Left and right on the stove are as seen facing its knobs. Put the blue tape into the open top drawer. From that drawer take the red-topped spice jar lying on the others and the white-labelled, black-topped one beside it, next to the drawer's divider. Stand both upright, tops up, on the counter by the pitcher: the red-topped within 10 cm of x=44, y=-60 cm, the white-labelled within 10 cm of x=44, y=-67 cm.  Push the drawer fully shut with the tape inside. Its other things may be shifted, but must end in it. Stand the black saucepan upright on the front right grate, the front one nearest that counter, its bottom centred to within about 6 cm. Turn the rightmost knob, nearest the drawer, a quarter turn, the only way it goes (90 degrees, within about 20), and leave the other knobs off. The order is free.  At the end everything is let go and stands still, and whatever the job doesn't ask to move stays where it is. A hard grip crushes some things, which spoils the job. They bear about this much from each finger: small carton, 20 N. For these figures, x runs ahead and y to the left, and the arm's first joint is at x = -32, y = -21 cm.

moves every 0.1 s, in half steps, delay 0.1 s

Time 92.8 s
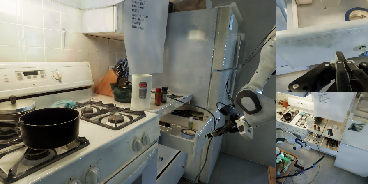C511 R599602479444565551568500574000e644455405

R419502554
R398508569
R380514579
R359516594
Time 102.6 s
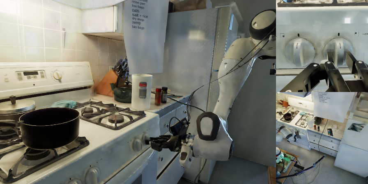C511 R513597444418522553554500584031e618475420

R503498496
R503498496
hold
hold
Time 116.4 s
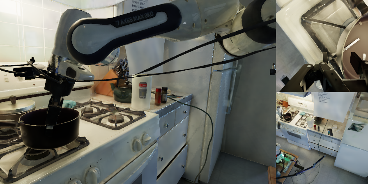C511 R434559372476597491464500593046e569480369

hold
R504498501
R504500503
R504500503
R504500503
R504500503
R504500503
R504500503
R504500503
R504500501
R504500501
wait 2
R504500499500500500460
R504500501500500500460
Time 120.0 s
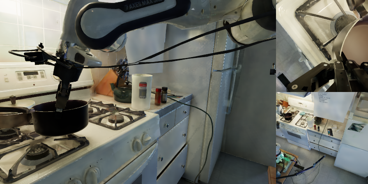C511 R440549381476597496465495593004e574472370

R574466648507496507496
R575470646504494509496
R570470641506494511496
R566466636506494511496
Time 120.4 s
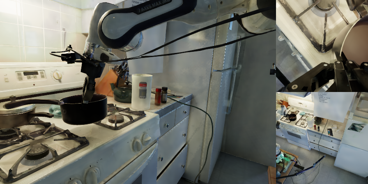C511 R453549404477597498466494594004e582464376

R563466632506494511496
R558468629506494509496
R550474623504494509496
R545480620504494511496
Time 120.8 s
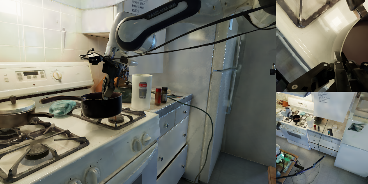C511 R466550425477597499466493594004e589460381

R536488614504494511496
R532494612506494511496e512502521
R523494598506494511496e505506517
R511492585506494511496
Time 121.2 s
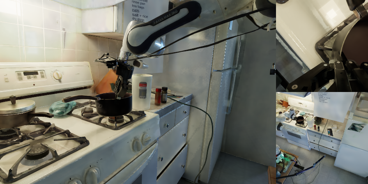C511 R476553442477597498466494594004e593460386

R492482553506492511496
R476476532506492511496
R465472516506492509496
R459470511506494509496
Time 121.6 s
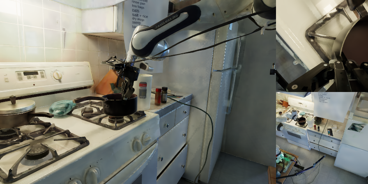C511 R482556450477597498466493594004e594460388

R459470511506494509496
R459470511506494509496
R464472510504494509496
R472478511503496507496
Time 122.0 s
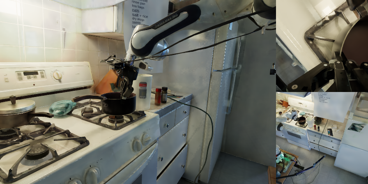C511 R479554450475597499464491593004e593460388

R482488511
R490500508
R497506506
R502508502
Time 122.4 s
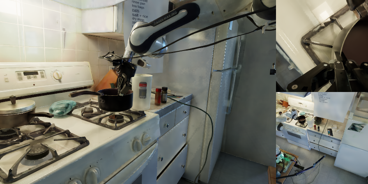C511 R476551451472596500463489592004e593460388

R502504500
hold
R503496496
R503494496
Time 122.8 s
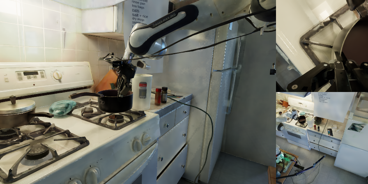C511 R476552452472596500463489592004e592461388

R505496497
R505498497
R507498497
R507498497
R507518497
R505538497
R505548497
R502554498
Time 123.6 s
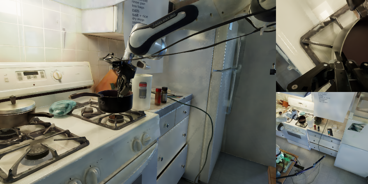C511 R476554451473596500463490592004e592461388

R500544500
R498528502
R500518500502500502537
R502518498502500500537
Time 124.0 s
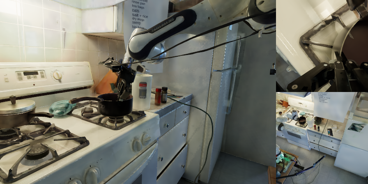C511 R476557451473596500463490593005e591463389

R502518498502500500534
R507522495500500498524
R509524496498500498514
R509522496498500498505
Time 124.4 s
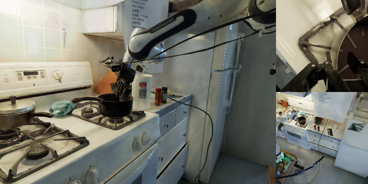C511 R476557452472596500464489592038e591463389

R507518497
R502510498
R500504500
hold
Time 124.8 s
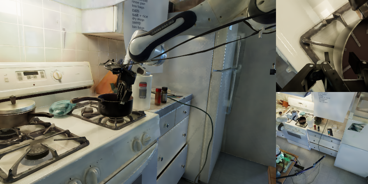C511 R477560451473596500463490593041e591462389

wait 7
R506472501
R514446503
R524408500
R537380497
R544378492
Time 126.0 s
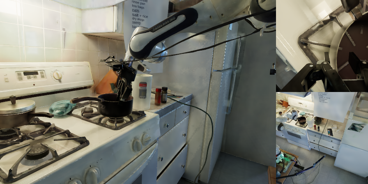C511 R477554452471596501464488592041e593461388

R545390488
R535428486
R527464487
R521490488
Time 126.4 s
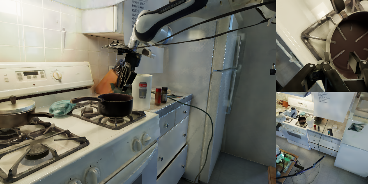C511 R480538453470596502464487592041e598455385

R518502489
R516502489
R514500490
R511498494
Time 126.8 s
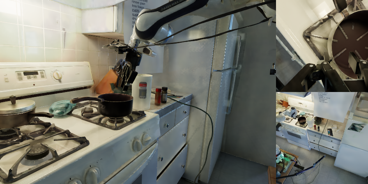C511 R482538452472596501464489592041e598455385

R507496495
R507496497
R505496497
R503496496
